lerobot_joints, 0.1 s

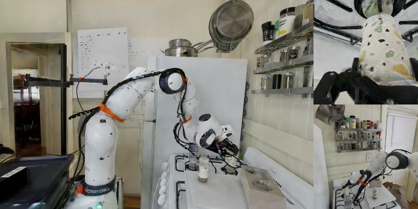R joints 11 37 5 -112 0 196 -5, 757 205 100, 70 21 -68, -29 96 -1, 78. Camera 76 -618 456, 22 97 -8, 97 -22 5
{"j1.pos": 10.9, "j2.pos": 37.0, "j3.pos": 4.6, "j4.pos": -111.6, "j5.pos": -0.2, "j6.pos": 196.2, "j7.pos": -4.6, "grip.pos": 90}

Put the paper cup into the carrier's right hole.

{"j1.pos": 9.8, "j2.pos": 30.8, "j3.pos": 5.5, "j4.pos": -113.5, "j5.pos": -0.2, "j6.pos": 190.9, "j7.pos": -4.3, "grip.pos": 90}
